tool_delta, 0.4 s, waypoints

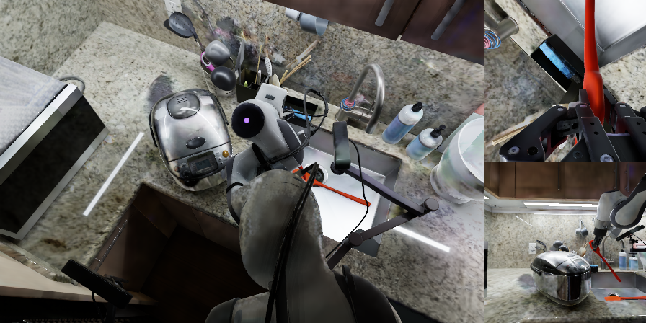R 102 786 509, 27 81 51, -87 44 -23, 16. Camera 1008, 0 90 43, 100 0 0

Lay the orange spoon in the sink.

R622531617497535449484
